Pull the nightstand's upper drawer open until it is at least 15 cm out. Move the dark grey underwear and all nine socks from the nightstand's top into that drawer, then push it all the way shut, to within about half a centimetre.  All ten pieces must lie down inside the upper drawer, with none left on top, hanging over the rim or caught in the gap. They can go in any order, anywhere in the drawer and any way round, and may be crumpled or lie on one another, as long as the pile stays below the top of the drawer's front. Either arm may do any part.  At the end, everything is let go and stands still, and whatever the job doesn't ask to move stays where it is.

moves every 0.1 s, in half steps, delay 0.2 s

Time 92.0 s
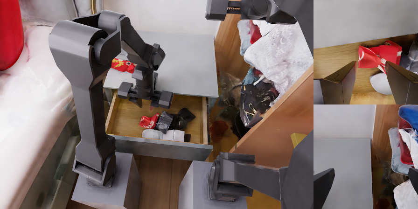C556 R550570360510564576599499488086 L486655343499600495596500472034

hold
L500490500
L500478500
L501470502
L501470502
L500468500
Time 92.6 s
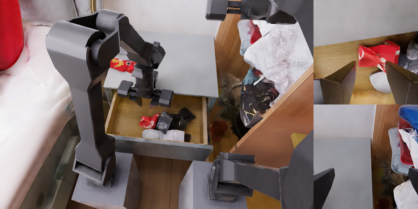C556 R550570360510564576599499488086 L487653343499600496596500472034

L501468502
L501470502
L501476502
L501476502
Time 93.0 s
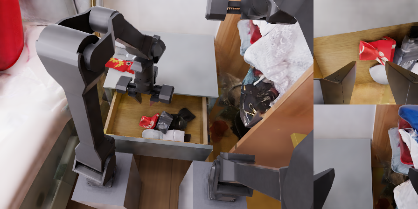C556 R550570360510564576599499488086 L486647343499600495596500472034

L501472502
L501468502
L501468502
L501470502
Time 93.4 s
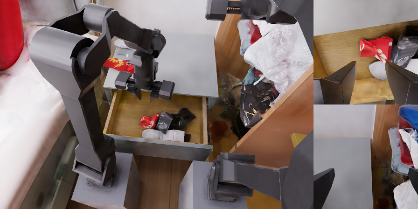C556 R550570360510564576599499488086 L487642343499600495596500472034

L501476502
L501488502
hold
hold
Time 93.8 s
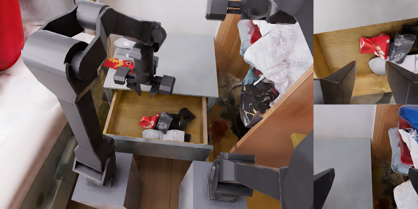C556 R550570360510564576599499488086 L487636343499600495596500472034

hold
L500494543512500496500
L491478636534500487500
L471460710552500484500
L461460683548500488500
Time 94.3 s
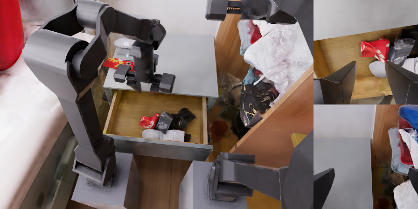C556 R550570360510564576599499488086 L487635350501600500596499472034

L478480586523500497500
L496496518
hold
hold
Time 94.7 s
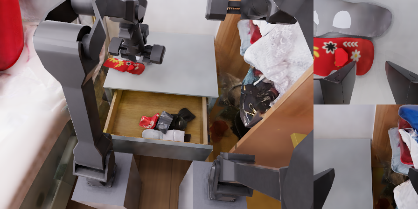C556 R550570360510564576599499488086 L482631378509596525596499472034

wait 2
L499510503
L500520504
L501524506
L501522506
